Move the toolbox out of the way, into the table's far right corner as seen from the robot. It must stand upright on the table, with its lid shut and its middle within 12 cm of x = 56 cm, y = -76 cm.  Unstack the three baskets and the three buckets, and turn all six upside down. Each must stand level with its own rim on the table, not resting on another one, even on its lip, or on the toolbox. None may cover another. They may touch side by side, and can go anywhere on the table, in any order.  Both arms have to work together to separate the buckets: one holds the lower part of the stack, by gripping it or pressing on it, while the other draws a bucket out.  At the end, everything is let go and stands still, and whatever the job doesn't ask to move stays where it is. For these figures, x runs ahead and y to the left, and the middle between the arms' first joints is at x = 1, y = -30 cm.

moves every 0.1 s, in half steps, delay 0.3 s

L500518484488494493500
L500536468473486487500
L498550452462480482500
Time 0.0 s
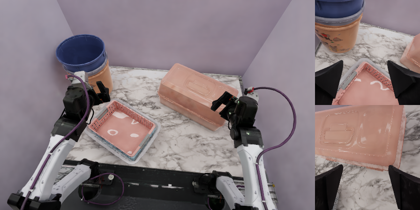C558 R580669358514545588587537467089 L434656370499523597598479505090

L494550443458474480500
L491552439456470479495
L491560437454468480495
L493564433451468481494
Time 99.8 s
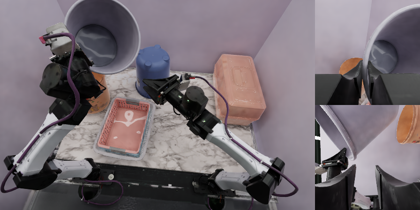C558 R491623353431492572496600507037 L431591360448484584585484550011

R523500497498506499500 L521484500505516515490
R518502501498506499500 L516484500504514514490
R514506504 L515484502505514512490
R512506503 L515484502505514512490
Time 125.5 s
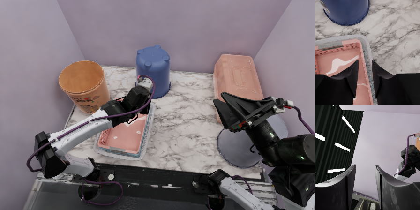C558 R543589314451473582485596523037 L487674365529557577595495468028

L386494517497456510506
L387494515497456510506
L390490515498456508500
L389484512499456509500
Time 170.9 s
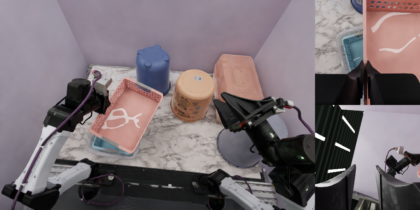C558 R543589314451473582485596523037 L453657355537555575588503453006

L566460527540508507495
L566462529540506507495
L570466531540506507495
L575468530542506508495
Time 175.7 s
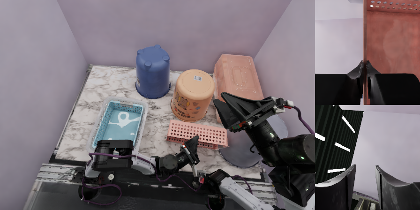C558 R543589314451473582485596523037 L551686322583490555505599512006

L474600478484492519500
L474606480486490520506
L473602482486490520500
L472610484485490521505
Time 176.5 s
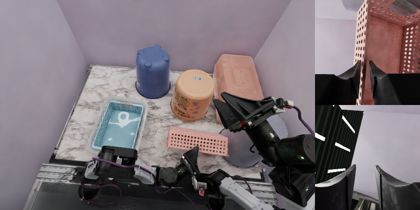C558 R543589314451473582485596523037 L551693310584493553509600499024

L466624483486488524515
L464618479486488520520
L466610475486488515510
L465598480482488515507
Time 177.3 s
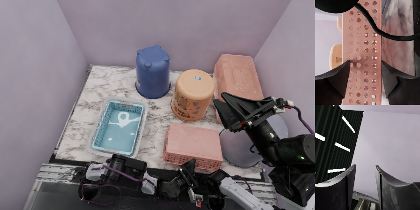C558 R543589314451473582485596523037 L550715300584510553499598483062

L476510493461488507500
L481478484467490504500
L482464476475492504500
L481454466485494505500
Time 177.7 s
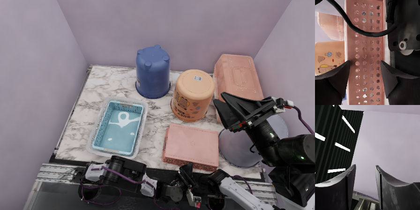C558 R543589314451473582485596523037 L548723298582524552495593464062

L477450464495494509500
L475466479501494510500
L473482498504492509500
L472498516507490508500
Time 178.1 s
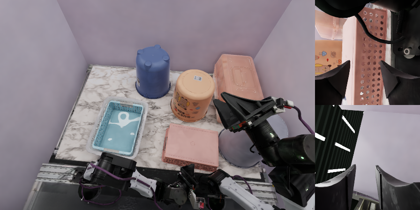C558 R543589314451473582485596523037 L549716291583529548497588452062

L473504519508488509500
L476500518508490507500
L477498519509490505500
L481494517508490502500
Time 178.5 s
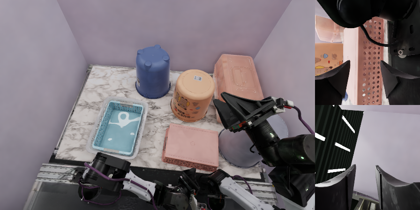C558 R543589314451473582485596523037 L549714288583531546494587451062

L483494513506492501500
L488498509503496502500
L490504506
L494508503
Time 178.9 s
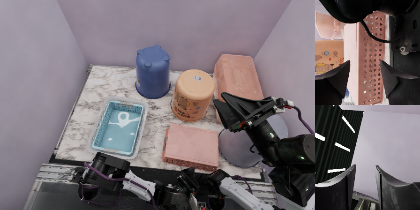C558 R543589314451473582485596523037 L547713290581531550496588453062

L498508499
L501504498
hold
hold
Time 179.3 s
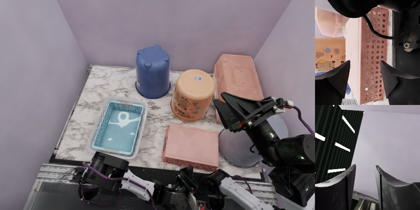C558 R543589314451473582485596523037 L546713291580531552496588454062

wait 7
L485488510488490500500
L469474521475480499500
R494530499497500485500 L451458532465470496500
R489560498495500469500 L444440541458460492500
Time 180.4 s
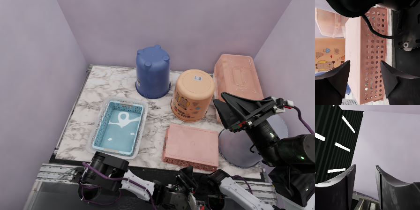C558 R543589314451473582485596523037 L545713291580532551494588454062

R486590496490498453494 L439442550457454491494
R484610495488496445494 L431456555457452494494
R488592497489496455500 L443482543470462499495
R487596495488494454500 L437492544471462502500
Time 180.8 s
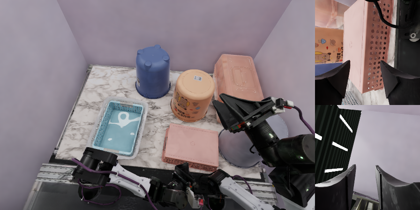C558 R543591314450476583491597523037 L540707294575539554500581441061

R490602494487494451500 L438490547469460501500
R491584492489492459500 L449488540475468499500
R493592492489492455500 L449478544470464496495
R496600491489490452500 L447480543468464495495
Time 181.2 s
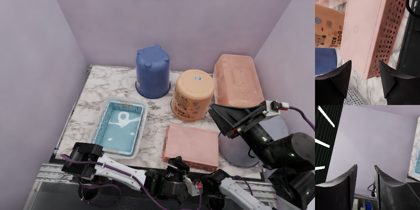C558 R541603314446490583511598518032 L532703300565548559512571430056

R499584495491492460500 L460486532473470498500
R501592494488490456493 L455488538470466499500
R501598491489488452493 L452490539468464500500
R503610488487484446493 L443490546465458500500
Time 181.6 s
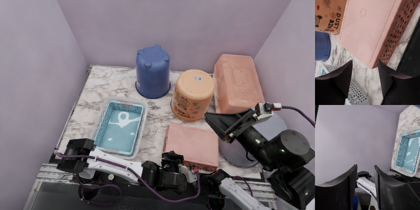C558 R541615313443507582531594514032 L523700308554556562525560424052

R503620488485480443500 L438488552462456501500
R511622493484482440500 L440488548461454500494
R518622497482482439500 L439490545460456502494
R509592496485482454500 L454494527470468504495
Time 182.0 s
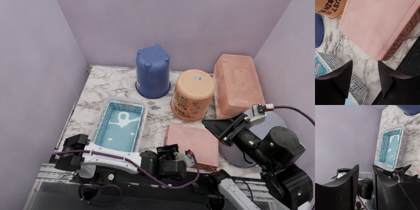C558 R542627313444523580550586511023 L517699315543566562538549422052

R515592497484482456495 L454496524470468504500
R520596498483482453495 L454494524468466503500
R518578497487486462500 L463492520474472501500
R520584493484482460500 L460490530474466501500
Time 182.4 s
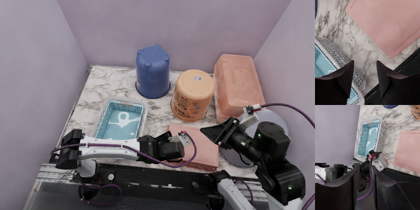C558 R544640313448540576568572509022 L510698322531576558552537423046

R528588495484482456500 L455494525472466505500
R525576496484484463500 L463496520476472505500
R533582496484484460500 L461498528474468506494
R538586494483482458500 L457506526470466508494
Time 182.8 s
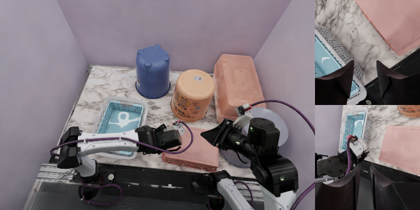C558 R548651314453552571580559509019 L505696326523583551563528427046

R532574493485484466500 L463508520474470508500
R537578492483482462493 L460510525472468509500
R545580494482482459493 L457514522469468510500
R542572492483484465495 L464514518473472510500
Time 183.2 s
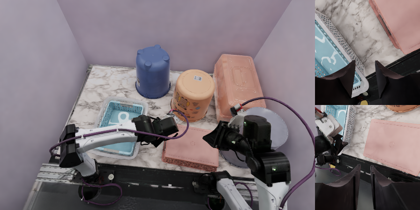C558 R552660314459563566588546510019 L500694331517587546572520434041

R549576491483484462500 L458514524472468509500
R553578492482482459500 L457518522469468510500
R547568490484484463500 L465516517473472507500
R553572492483482462500 L459518523472468509494
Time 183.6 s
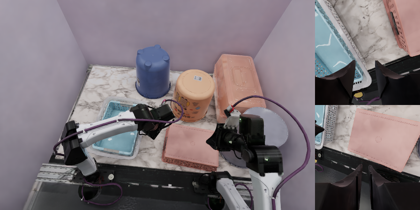C558 R558670315467574559594531514012 L494694336509593537582514444041

R560572493482482459500 L459520518469468510494
R555566493484484463500 L466518515472470509500
R560566493484482460500 L460522521470468508500
R565566496486482460500 L458524517468468507500
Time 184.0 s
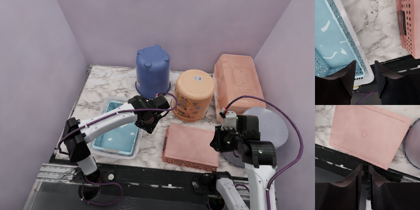C558 R565680315476582552597516519012 L488695340504596526589509455035

R558558499488484465500 L464520514471472506500
R563558499487484462494 L462522517469470505500
R562552501488482465494 L465522512469470505500
R560552500488484465500 L466520510469472505500
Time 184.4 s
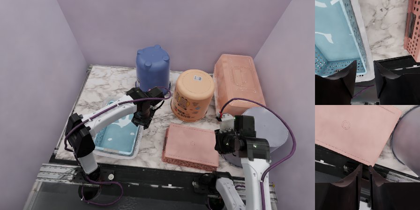C558 R573690314488589544597501525012 L482697346500599515595505468035

R547538499490488473500 L474516506476478505500
R539530497491488476496 L484512495483486506500
R534526497491490479500 L493508489488492505500
R535530492490492481500 L496508491490494506500
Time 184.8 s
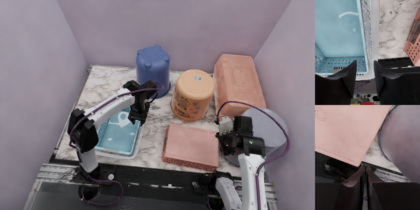C558 R581697314498592539594489532002 L477699350498600506598503480035

R531528490489494482500 L495508493490496506500
R528524491490494485500 L495508493492496507500
R525520493492496486500 L496506495493496505500
R523520492491496488500 L495504497495496504500
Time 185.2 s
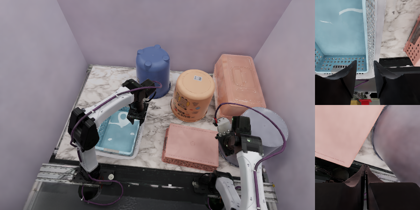C558 R585700315504593536592482536000 L477699349498600504598502482035

R521522491491496488500
R519520490492496491500
R515516490492498493500
R510512490494500494500
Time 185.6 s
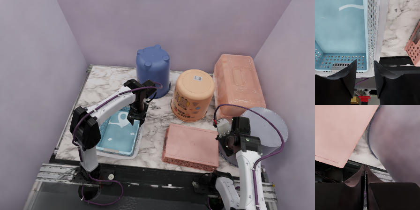C558 R587702315507593535590479538000 L477700348496600500598504483035

R508510491493500496500
R506510490493500496500
R504510489492500498500
R504510489492500498500
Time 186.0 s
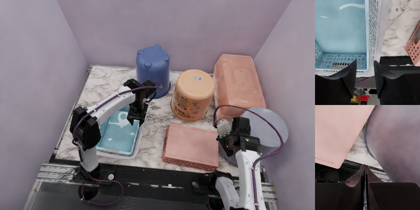C558 R589703315509593535589477539000 L477700348496600500599504484035

R502508489494500499500
R501506491
R500502493
R500502493
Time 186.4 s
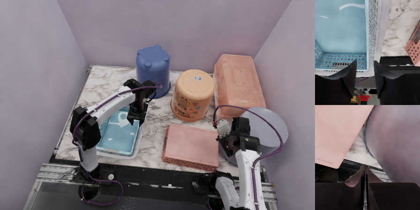C558 R589704315510594533589476540000 L476700348496600500599504484035

R499500495
R499500495
R499500495
hold
hold
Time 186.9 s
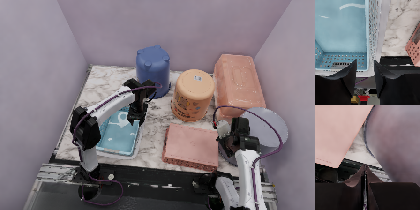C558 R589704314510594532588476540000 L476700348496600500599504484035

hold
hold
hold
hold
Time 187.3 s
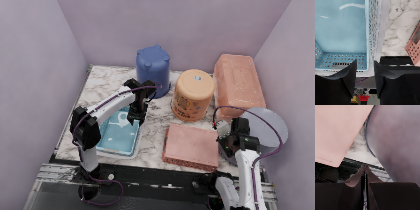C558 R589704313510594531588477540000 L476700348496600500599504484035

hold
R499528502
R498554503
R497576505
R498578515505500499500
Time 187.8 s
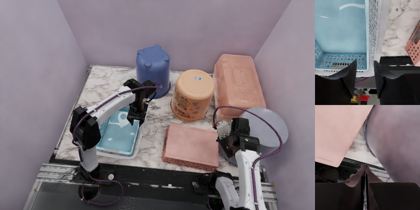C558 R589704313510594531589477540000 L476700348496600500599504484035

R492560525511500497500
R489546531514500496500
R480524535515502497500
R475512534514504499500
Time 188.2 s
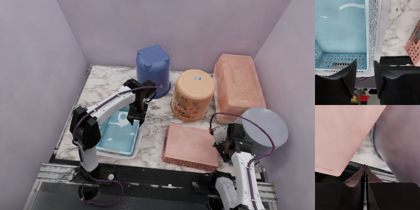C558 R588717310509596526589480542000 L476700348496600500599504484035

R473500531512506500500
R472498528510508499500
R470500524507508500500
R468500523506510501500
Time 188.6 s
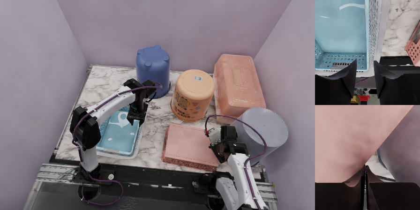C558 R585721312510595530587477544000 L477700348496600500599504484035

R477498519506510501500
R487496518506510501500
R505480512506510501500
R517464510508508502500
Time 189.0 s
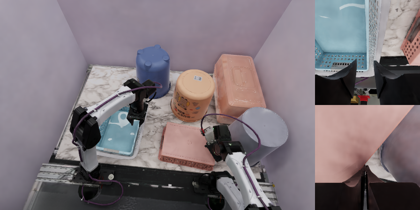C558 R581722314511595530586476544000 L477700348496600500599504484035

R517434510508504502500
R510408510508500502500
R486388515505496503500
R471384511
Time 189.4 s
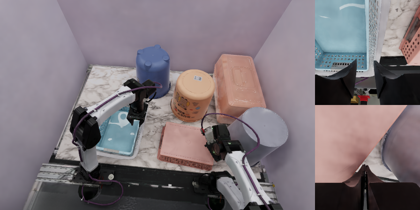C558 R582721313512595529588476540000 L477700348496600500599504484035

R449384508
R436388507
R427390506494506499500
R427390506494512499500
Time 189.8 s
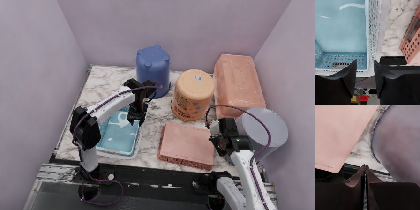C558 R580702317510593536587475542000 L477700348496600500599504484035

R456424500497516498500
R483456493499518497500
R505486487498518496500
R508492491499512497500
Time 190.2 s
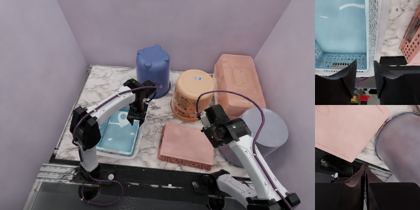C558 R567686321507594533585477547000 L477700348496600500599504484035

R504490500501510498500
R501490505504506498500
R499490506505504499500
R499492506
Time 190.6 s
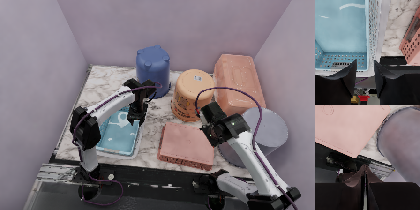C558 R568685319510595530587477543000 L477700348496600500599504484035

R498496503
R498498503
hold
hold
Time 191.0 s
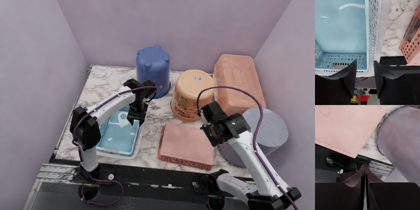C558 R568684319512594532588475540000 L477700348496600500599504484035

hold
L498510499
L496520500
L495534497498500499500
L493544496
L495550497
L498552499
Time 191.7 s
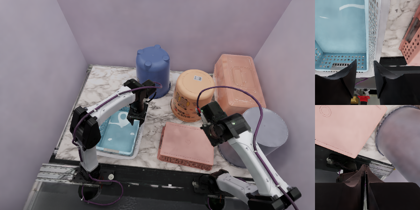C558 R568684319512594532588475540000 L476702348496600500599504484035

L500554500
L502556501
L502554504
L502556504
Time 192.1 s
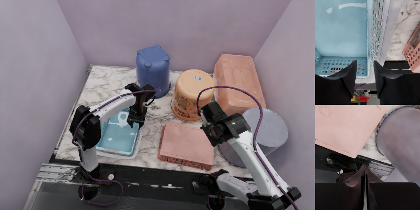C558 R568684319512594532588475540000 L475708348495600498599505484035

L501542503
L500528500
L502516501
L503510499
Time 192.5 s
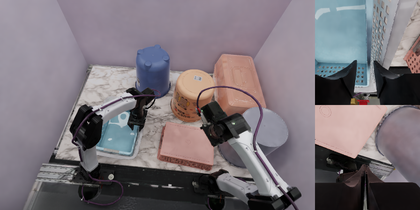C558 R568684319512594532588475540000 L475715348495600499599505485035

L504510498498502499481
L506510497498502499481
L507510495498502499470
L508506491499502502483
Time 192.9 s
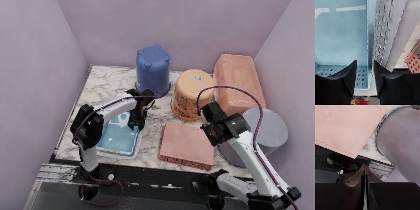C558 R568684319512594532588475540000 L475717348496600500599504485030

L503504490498502503491
L501504491498502503494
L500504493498502503494
L500504493498502503494
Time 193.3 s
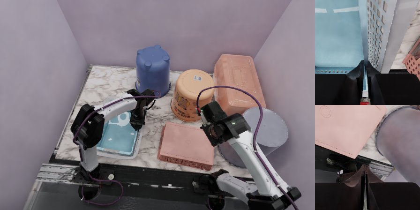C558 R568684319512594532588475540000 L476718349497600500599503484007

L497490494499500513494
L494476494501500522494
L496456495504500525494
L495436497508500523495
L490412497514500515495
L483396497518500513495
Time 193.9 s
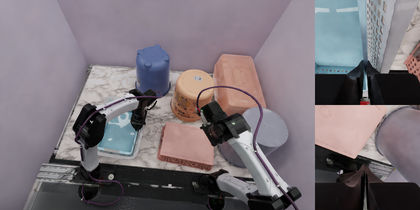C558 R568684319512594532588475540000 L477717349492600500598508484006

L475386495519502511495
L474372494523502509495
L474362494530502504495
L470356492538502502495
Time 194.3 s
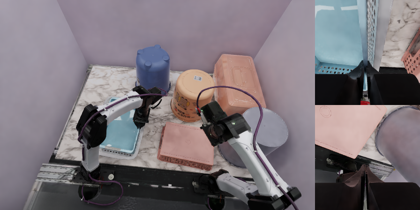C558 R568684319512594532588475540000 L480708349487599505598513483006

L468354491546504501495
L468354495551504500495
L469354501557504498495
L469356505561504498495
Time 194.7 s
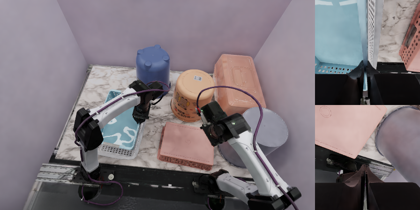C558 R568684319512594532588475540000 L480692349490598518597513482006

L468356507564502498495
L467356509565502496495
L466388510550498497495
L465420512537496501495
